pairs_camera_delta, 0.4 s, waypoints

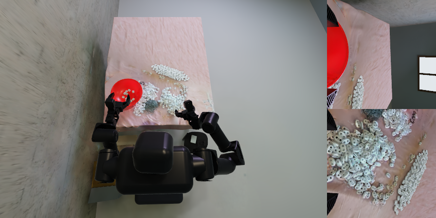R 138 -11 1129, -28 -39 88, 92 -35 14, 94. L -288 -111 1018, 12 -80 58, 99 13 -2, 94. Camera 1158, 2 -34 -94

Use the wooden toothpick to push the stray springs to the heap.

R: position x=-20 y=+15 z=+2 rotation rx=-6.6 ry=+2.6 rz=-1.0 grip=-15
